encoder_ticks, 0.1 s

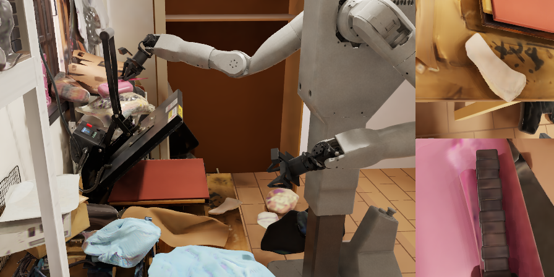R joints -52 -12 -27 48 57 -30 72, 850 -464 417, 62 33 -71, 46 -89 0, 23. L joints -45 19 12 -124 43 38 16, 317 253 216, 67 -48 -57, -15 -83 53, 55. Torso joints -135. Base. Camera 650 1492 819, -9 -93 -34, -100 10 0
1458,1907,1741,2598,2701,1701,2869,23,1539,2268,2182,635,2539,2480,2226,55,-135,0,0,2048

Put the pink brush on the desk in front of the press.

1475,1908,1750,2662,2713,1666,2927,16,1539,2268,2182,635,2539,2480,2226,55,-135,0,0,2048
